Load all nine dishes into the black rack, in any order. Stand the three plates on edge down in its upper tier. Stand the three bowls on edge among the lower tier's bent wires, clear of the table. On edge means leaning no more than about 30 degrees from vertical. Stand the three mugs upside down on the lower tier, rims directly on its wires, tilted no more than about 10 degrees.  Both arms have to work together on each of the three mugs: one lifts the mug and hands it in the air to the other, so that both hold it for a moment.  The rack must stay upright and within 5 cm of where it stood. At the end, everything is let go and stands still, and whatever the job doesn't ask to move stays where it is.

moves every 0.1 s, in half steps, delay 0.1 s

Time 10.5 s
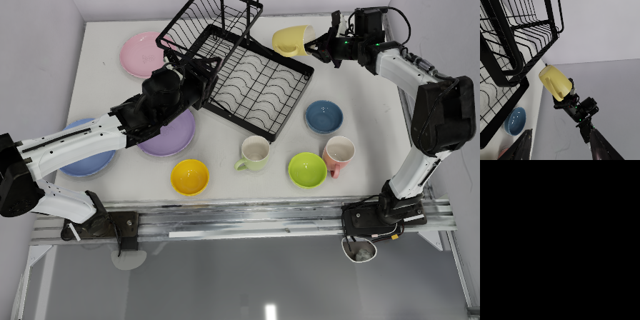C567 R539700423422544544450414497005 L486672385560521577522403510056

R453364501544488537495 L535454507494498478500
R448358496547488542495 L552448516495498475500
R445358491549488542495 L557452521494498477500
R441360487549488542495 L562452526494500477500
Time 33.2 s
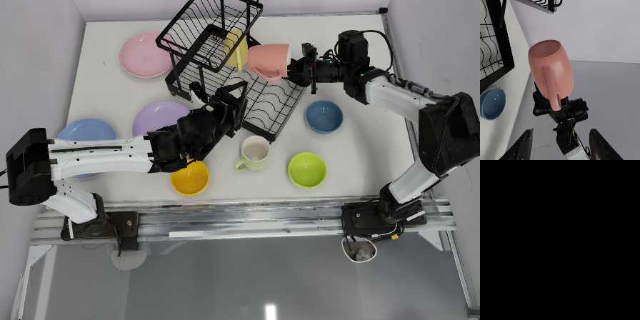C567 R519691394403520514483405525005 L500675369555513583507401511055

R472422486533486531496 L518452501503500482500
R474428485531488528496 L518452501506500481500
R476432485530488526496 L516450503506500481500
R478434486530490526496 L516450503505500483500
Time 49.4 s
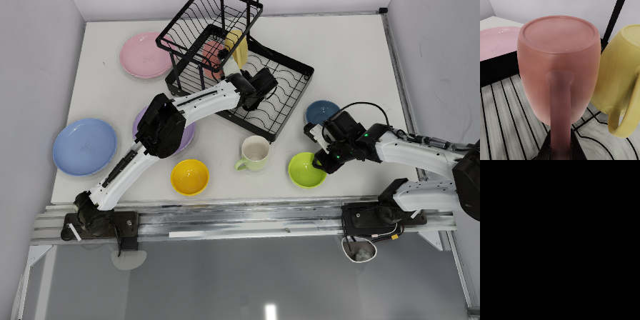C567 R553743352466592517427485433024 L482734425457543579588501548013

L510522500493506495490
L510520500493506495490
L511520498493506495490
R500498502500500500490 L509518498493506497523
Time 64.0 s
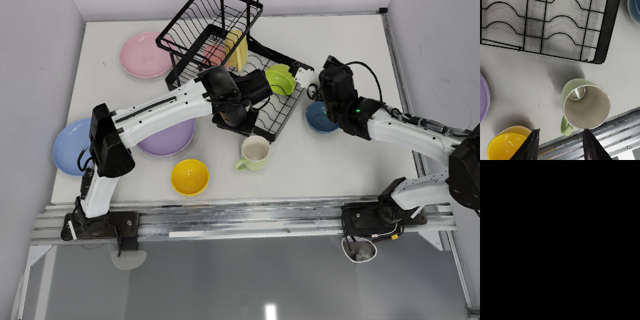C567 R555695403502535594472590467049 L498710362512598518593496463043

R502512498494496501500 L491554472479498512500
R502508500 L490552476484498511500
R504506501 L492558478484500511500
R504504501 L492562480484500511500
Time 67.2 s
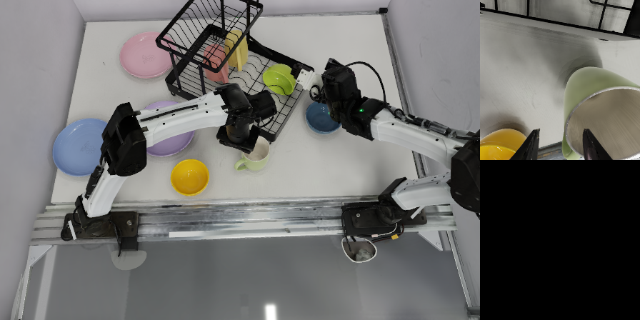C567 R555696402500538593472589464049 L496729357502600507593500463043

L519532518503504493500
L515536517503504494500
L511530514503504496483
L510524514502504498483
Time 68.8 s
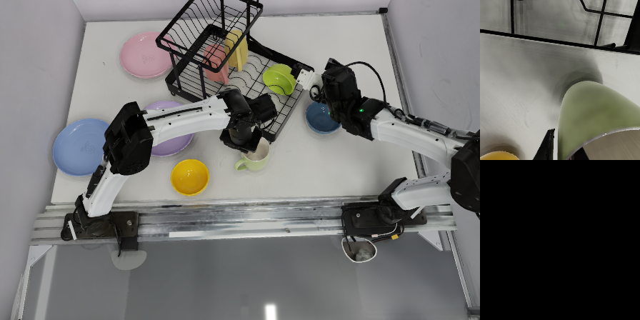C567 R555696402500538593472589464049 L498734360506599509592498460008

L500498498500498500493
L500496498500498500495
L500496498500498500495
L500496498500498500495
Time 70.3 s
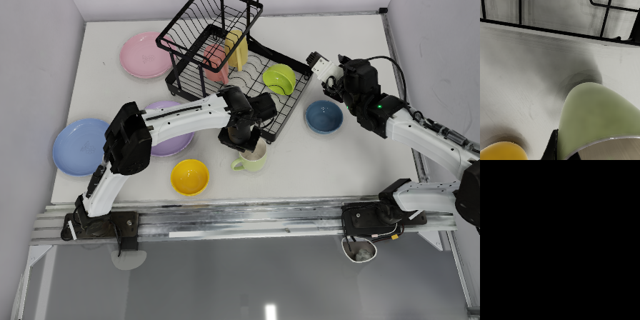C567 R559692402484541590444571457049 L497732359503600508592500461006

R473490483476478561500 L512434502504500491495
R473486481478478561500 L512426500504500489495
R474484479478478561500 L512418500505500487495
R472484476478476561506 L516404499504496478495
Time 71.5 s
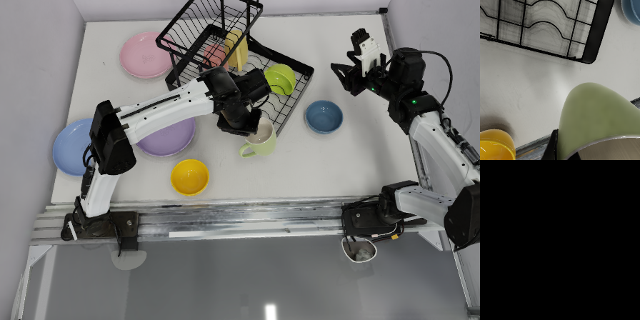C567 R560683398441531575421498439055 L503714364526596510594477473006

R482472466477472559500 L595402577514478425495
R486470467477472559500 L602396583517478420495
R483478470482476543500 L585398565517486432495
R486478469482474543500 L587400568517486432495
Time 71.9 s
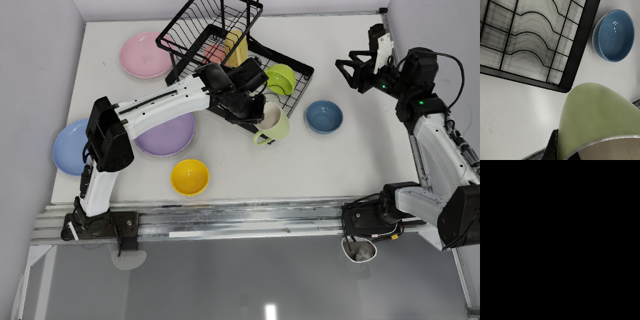C567 R561679396431521569428473436055 L511712373544588517590459484006

R483486472486478530500 L572400550517492442495
R491482472483478535500 L582398562518488436495
R493476470480476539500 L588402574519486430495
R495482475483478533500 L579406566518488438495
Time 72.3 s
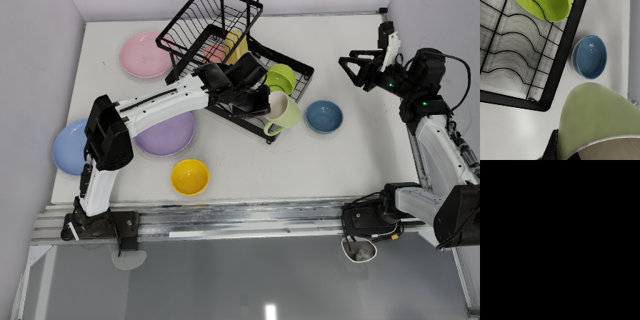C567 R561675394425513564437458435055 L517709378555581522583446489006

R497478471479476537500 L585406577519486432495
R498474467476474540500 L590408584520484428495
R497482473479478533500 L578412570518490436495
R497478471477476534500 L579406574521488431495
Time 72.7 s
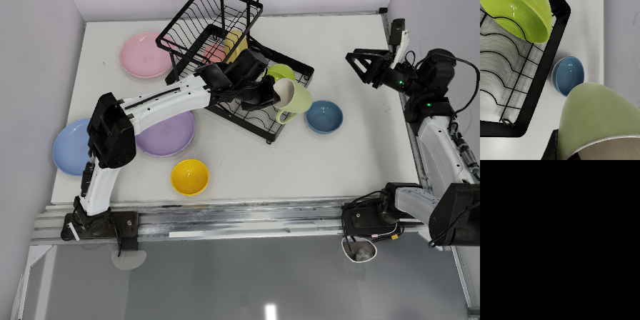C567 R564670392420504560449443436055 L524708387566570529574432495006

R496472469474472538500 L579394578522486427495
R497480473478476530500 L571388567523490433495
R492478478476476532500 L574382571524488427495
R485474483473474536500 L571374575527486424495
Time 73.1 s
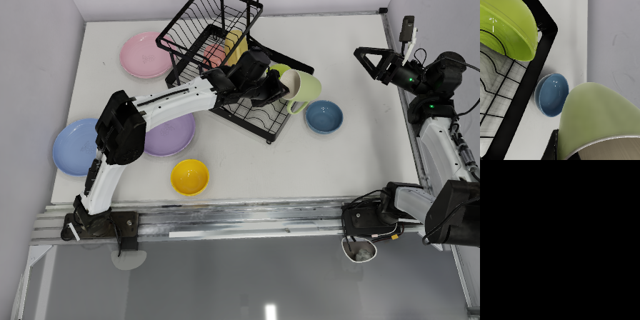C567 R564664390416495554463431437055 L530710393573559535563423500006

R486484487476478528500 L563370563528488430495
R490496490482482519500 L547372550527492442495
R465496503488484512500 L545360551529490436495
R467502504490488508500 L538354546530492441495
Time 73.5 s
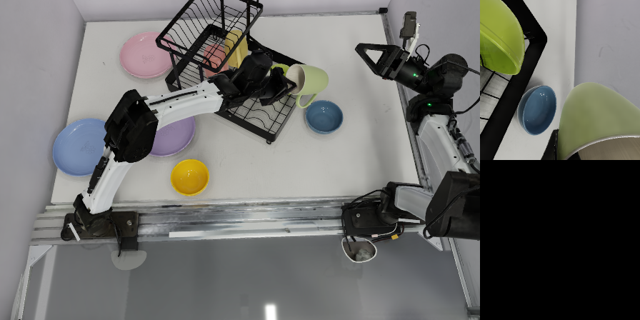C567 R563660389414489549476423440055 L535711398578550539553415503006

R474508509491492504500 L534358543531492445495
R462494519493494507500 L535360553530488441495
R468488516497496506500 L529360548531490445495
R474490517497496504500 L526360544530492449495
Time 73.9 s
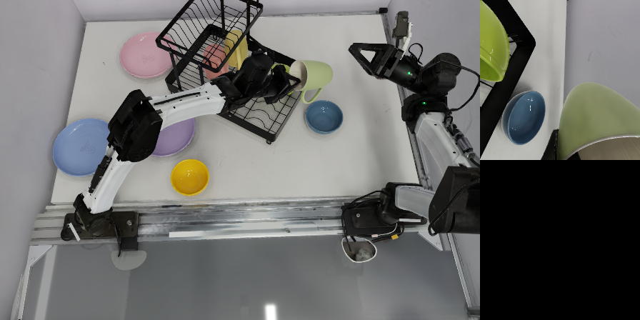C567 R558661390412488546481420443055 L539710401581541542544410504006

R488492510 L520356536529494455495
R495492507 L516344532531494455495
R495492507 L517340530533496455495
R495492505 L517342528533496457495
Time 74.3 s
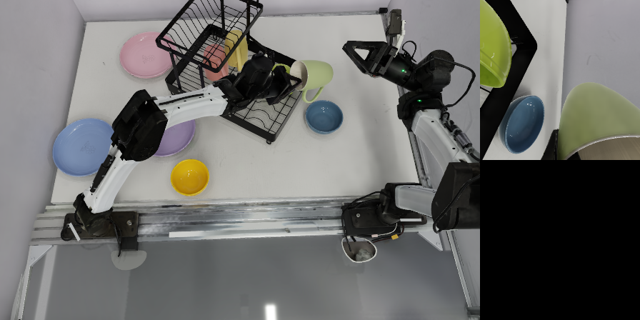C567 R556661390412488545482419444055 L539712402581540543542409505006

R497494506 L516348525532496459495
R497500504 L520356532530490449495
R498504502 L525374537528486440495
L525390539523484431495
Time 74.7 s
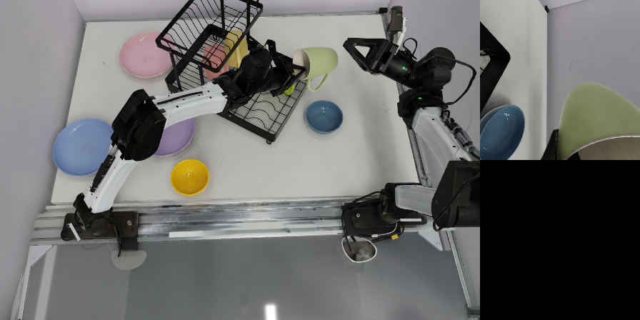C567 R557660391412488545482420443055 L541699406584524548529404498006

L525410541522484429495
L516434536517484430495
L505444529515486432495
L490428522514490429495
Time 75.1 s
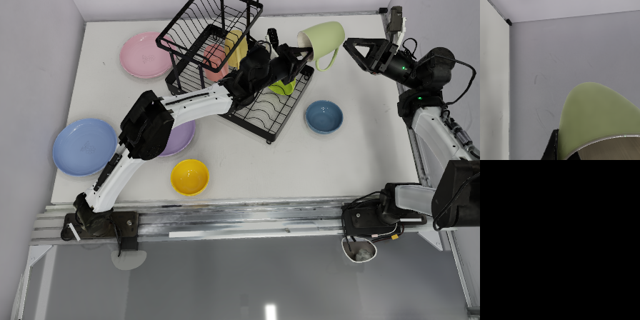C567 R556660391412488545482420443055 L545691413583498556502400494006

L477402514518494426495
L468378496520500428495
L463370483521504435495
L462382474519506445495
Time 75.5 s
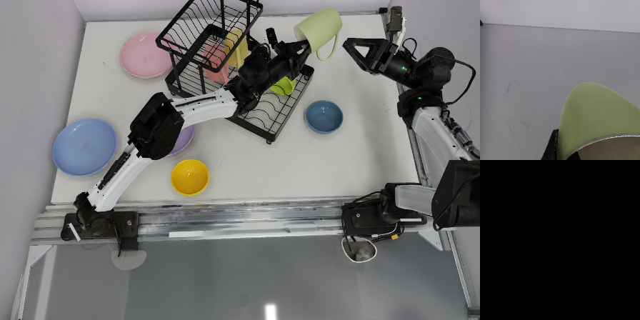C567 R556660391412488545482420443055 L543682415578475558476403490006

L470408474516506458495
L480424468514506468495
L486436465513506474495
L491442464512506478495
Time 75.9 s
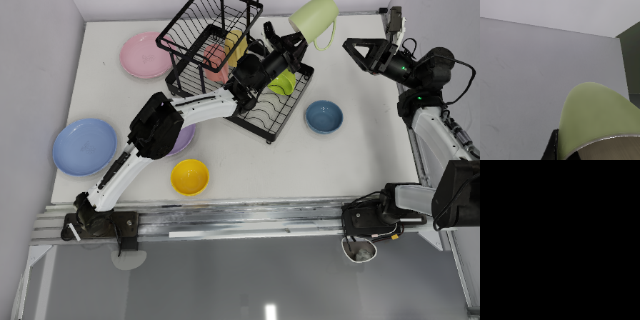C567 R556660391412488545482419444055 L541674414574463556463408488006

L493444460512506480495
L496446458512506482495
L496448456511506484495
L496448456511506484495
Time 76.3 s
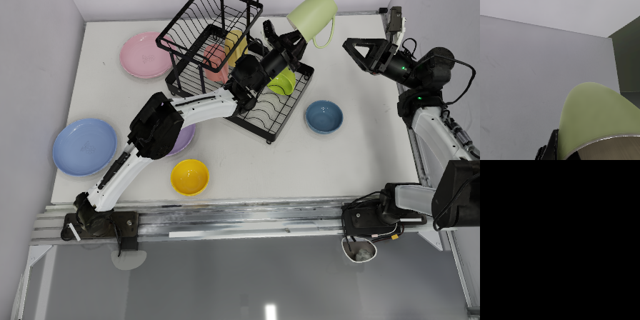C567 R556660391412488545482419444055 L541672413573459555459410487006

L499446453511506484495
L499448453511506486495
L500450455511506486495
L497454461509504487495
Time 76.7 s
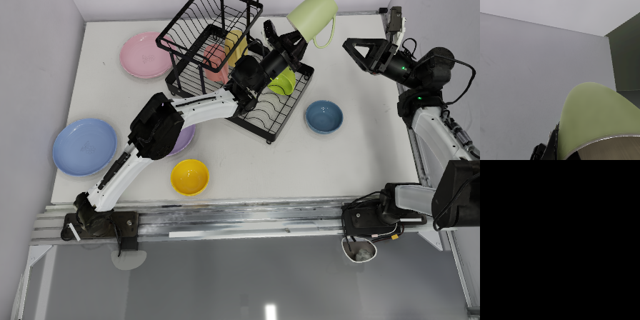C567 R556660391412488545482419443055 L541671412573457554457411487006

L495454464509504487495
L494456466508504489495
L494456466508504489495
L496458469508504489495
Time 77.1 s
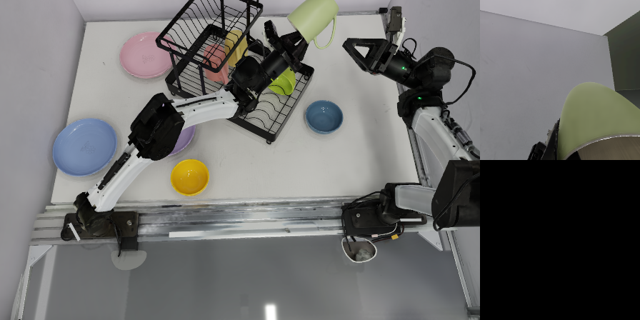C567 R556660391412488545482419443055 L541670411573456553456411487006

L495464475508502491495
L493472484505502495495
L493486495
L497502506
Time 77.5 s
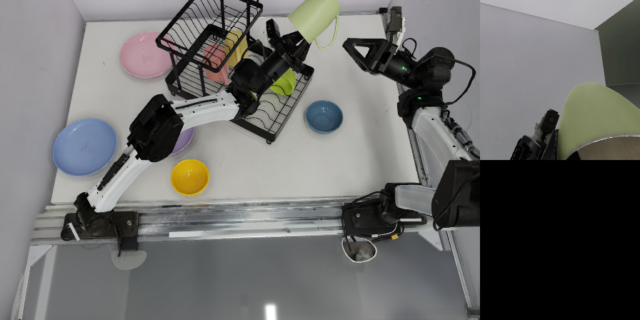C567 R556660391412488545482419443055 L540663406571450550451414484006

L502516509
L506524509497500506495
L509526508497500506495
L509524508497500506495
L507524507497498506495
L506524509497498506495
L506524509497498506495
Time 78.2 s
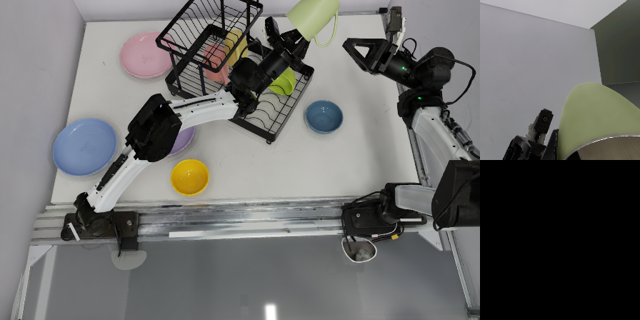C567 R556660391412488545482419443055 L540662406571449549450415484006

L507522507
L507520505
L505516505
L503514505
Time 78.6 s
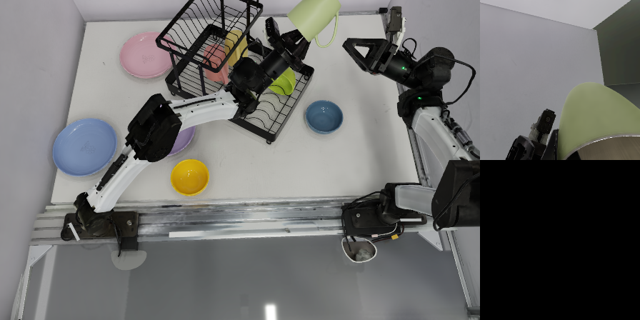C567 R556660391412488545482419443055 L541663406571451550451414484006

L504512503
L504512503
L502510502
L502506500
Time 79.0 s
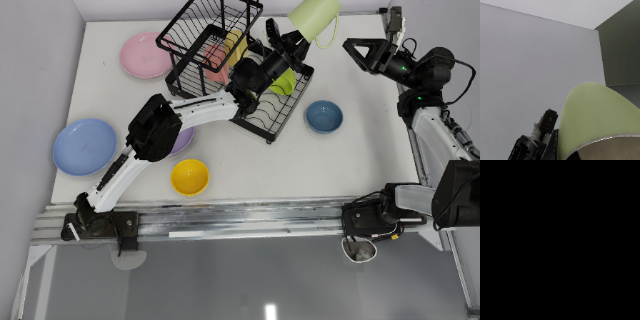C567 R556660391412488545482419443055 L541665407572452550452413485006

hold
L498492500
L496490499
L496490499
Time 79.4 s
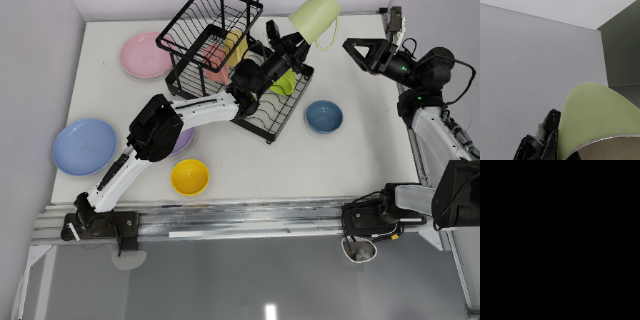C567 R556660391412488545482419443055 L541666407572452550453413485006

L498490498
L498490500
L498490500
L498490498
L498490500
R504494489494506497500 L498492500
R509488475489512492500 L498492498
R506482469483520484500 L498494500
R502478470477524479500 L498496500
R489492492472526476500
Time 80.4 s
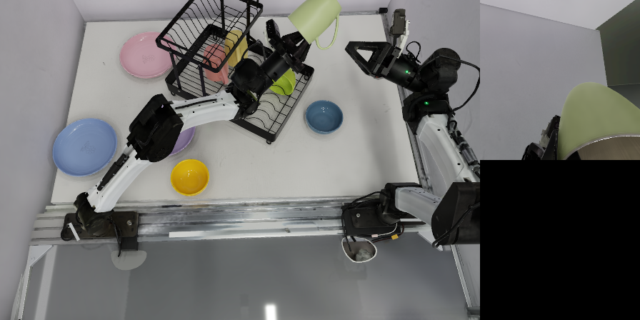C567 R556655385413492549476420445055 L541665407572452550453413484006

R483520513464528477500 L498496500
R474544538465524481500
R474552552472520486500
R484544550481516490500
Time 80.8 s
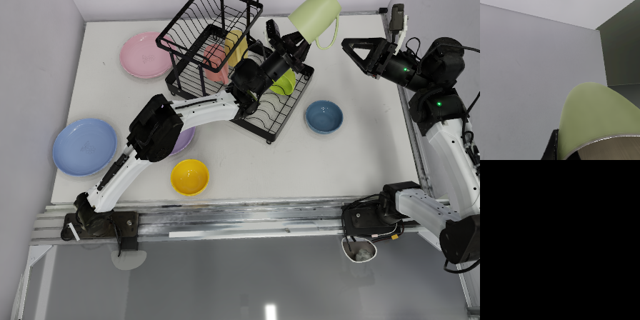C567 R551653384416505554466417455055 L541665407572452550453413484006

R487526546491514494500
R487504536498510498500
R485486526504508499500
R488482522506506501500
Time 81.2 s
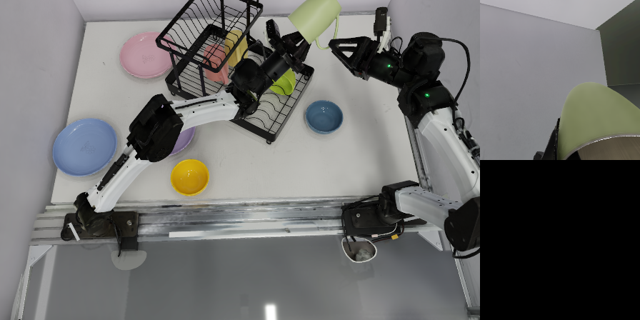C567 R548660389418512556462415463055 L541665407572452550453413484006

R492482523508506502500
R492484523508504502500
R490482522508504502500
R490480520508504502500
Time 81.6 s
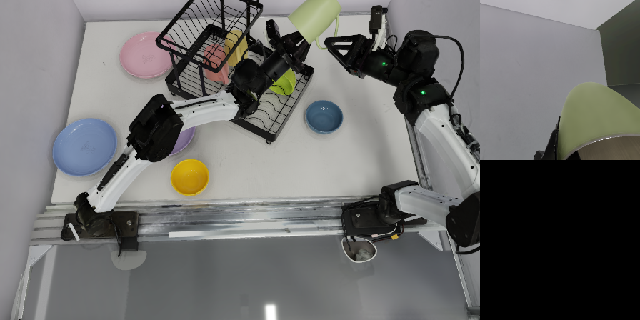C567 R546661391419513557461415464055 L541665407572452550453413484006

R490478519507504503500
R490476519509504504500
R493476517509504504481
R497476516507504503481
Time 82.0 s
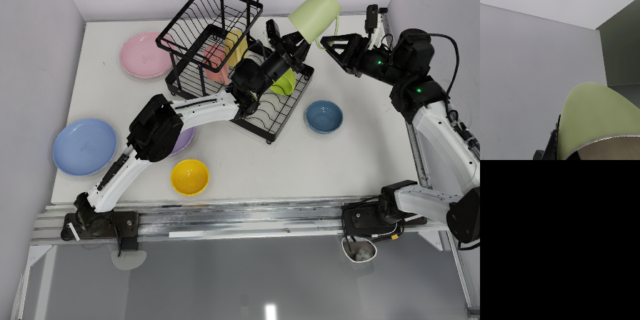C567 R544661392419513557461415464049 L541665407572452550453413484006

R499476514507504503487
R500474512507502503500
R500476512507502503500
R500478512507502503500
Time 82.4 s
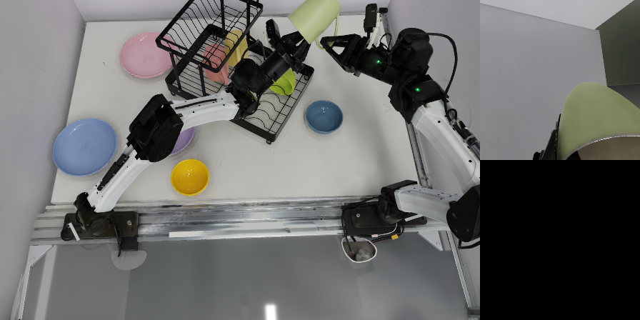C567 R544661392419513558461416463036 L541665407572452550452413484006

R500480508506502503487
R501484504506502503487
R502484502506502503492
R502482500 L504508503
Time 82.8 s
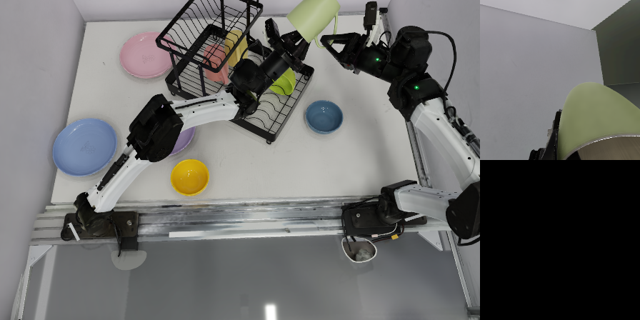C567 R544661394420512558461416463023 L540663406570450550451415483006

R500484500 L504510503
R500484500 L504510503
R500486498504500503476 L504510503
R500486498504500501476 L504510503
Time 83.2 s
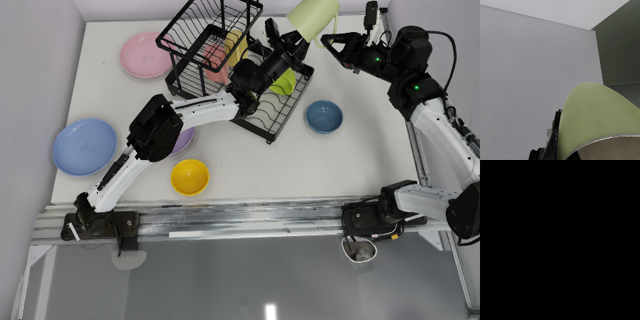C567 R544661394420512559460416463015 L540663406570449550450415483006

R500484498506498503486 L507514503497500506495
R499486496501498504486 L506514503
R499486496501498506487 L506514501
R497486495 L506514501
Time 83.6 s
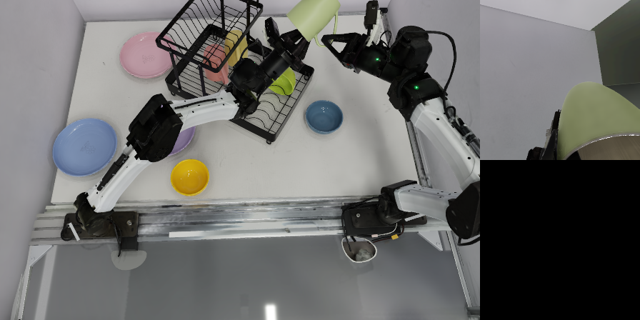C567 R544661394421512560459417462014 L540663407570449550450415483006

R497486495 L506514501
R499486496 L506514501
R497486495 L506514501
R499486496 L506514501
R497486495 L504514503
R499486496 L504512501
R499488496 L504512501
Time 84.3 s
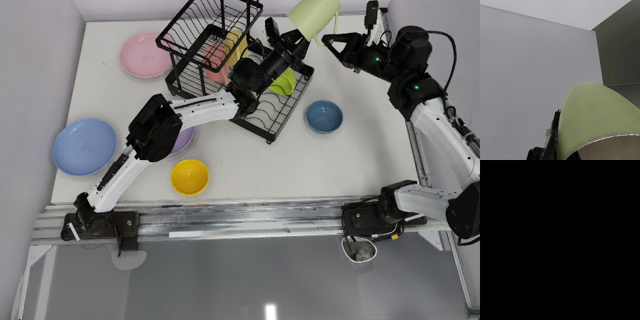C567 R544660394421512560459417463014 L540663407570450550451414484006

R499488496 L504512501
R497488495 L504512501
R497488495 L504512501
R497488495 L504512501
R499488496 L504512501
R499490496 L504512501
R499490496 L504512501
R499490496 L504512501
R499490496 L504512501
R499490496 L504512501
R497490495 L504512501
R498490498 L504512501
R498490498 L504510501500500502530
R498490498 L502510502500500502530
R498494498507498497488 L504514503497500504524
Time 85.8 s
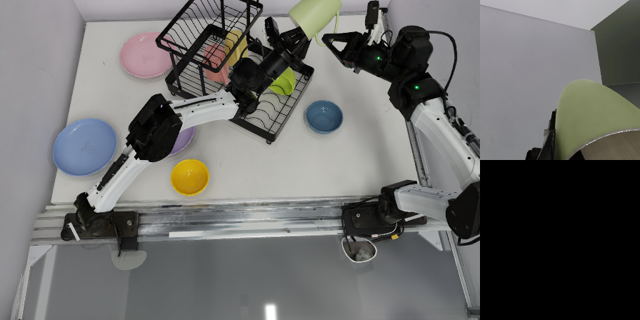C567 R544658393419509558468411467013 L540662406570449550451415482034

R503508507513504484488 L505516505493502503500
R504512509518504481488 L505520507491502502500
R504512509518504479490 L505520507491502502500
R504512509518504479490 L489532496491502502500
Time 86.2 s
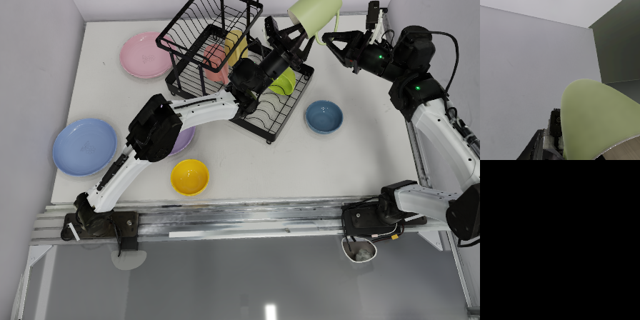C567 R544657393419508557469410468013 L540661406570448549451415481035

R504512509518504481490 L472542485491502502500
R502508509516504483490 L456544473493502503500
R502494509521502488490 L443518469
R502482509522502492490 L436486471498500498500
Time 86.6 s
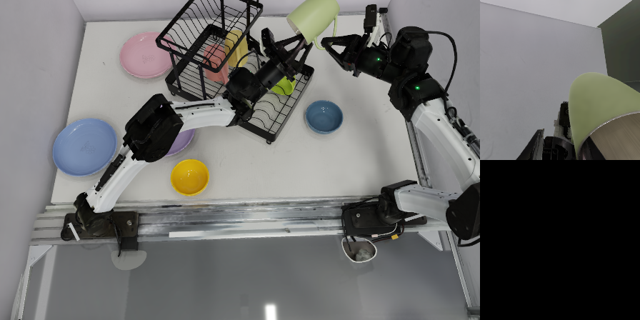C567 R544662393419515557463412470013 L537672402574454550455412485035

R504476509521502496490 L436466473500498500500
R504478509516502499490 L426442482499498504500
R503500507507502497490 L411404485504498503500
R503530505491502496490 L421382489509498496500
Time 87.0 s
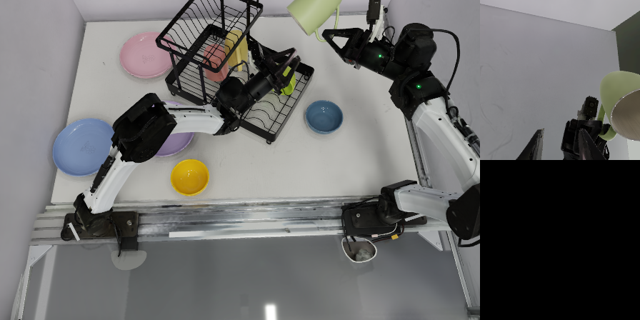C567 R543653393419504558464418455013 L530680400577466554465407492035

R502546502483502495490 L417366496511500496500
R502546502480502496490 L420382503507502503500
R500546500480500496490 L432418505502504511500
R500542502482502497490 L425422518499504514500
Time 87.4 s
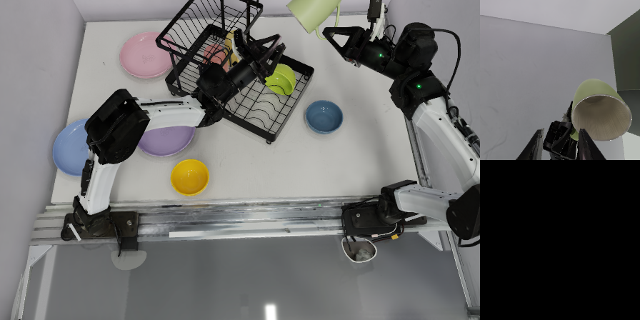C567 R543654393419506558463418456013 L519668402578469555469405491035

R500536502486502497490 L426420525499504516500
R500526502490500498490 L421426530498504520500
R502514502 L437436519499504514500
L437438519501504515500
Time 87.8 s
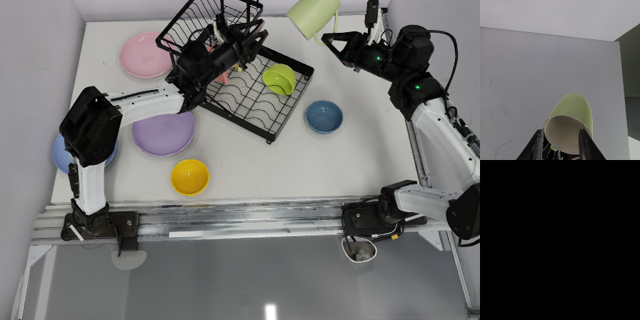C567 R544659393420511559461416462013 L508663410580481557479402497035

R498496500 L439438521501506516500
R498496500 L429434531503506519500
R498496502 L434418524508504512500
R493506503504498499490 L431416519510504510500
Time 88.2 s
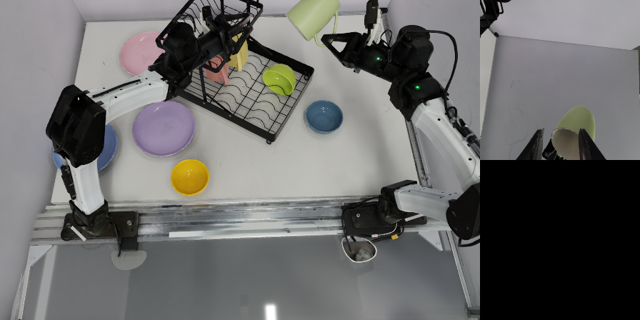C567 R544659393420511559461416463013 L499665417581495558491401505035

R491516504507496495490 L434424514508506512500
R487524504510494492490 L427432521507506516500
R489518504512494492490 L433430518510504510500
R485518501516492491490 L430432515510504512505
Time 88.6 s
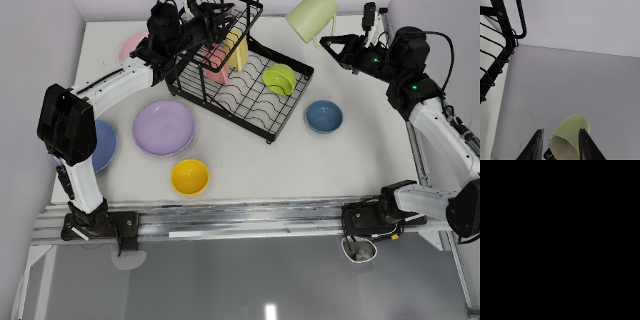C567 R543664395420514558459416464013 L489666424581506558500401511035

R482518501520490490490 L433434510510504512505
R478522500523488486490 L424434516509504516500
R480516498521488488490 L435428512512504510500
R478520498521488488490 L433438512512504512500
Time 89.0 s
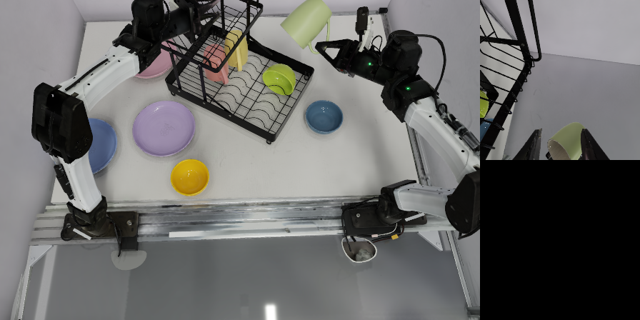C567 R541669395419516556456420459013 L479666429580516558508402516039

R476522497523486486490 L433450510510506514500
R472530499525484484490 L424460516507506518500
R476524497523486486490 L436456514510504512500
R476526497523484486490 L436472516508504514500
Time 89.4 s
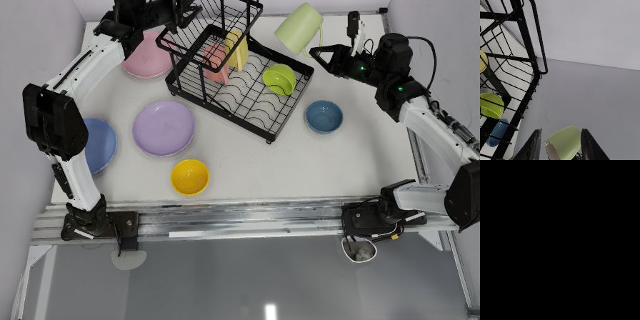C567 R539675396418519554453425453013 L468664433578523558515403518039

R476526495525484486490 L440492517503506517500
R472528497527482485490 L428500523500506520500
R474524495523484488490 L439492521503504515500
R474526495523482488490 L436500516501504516500
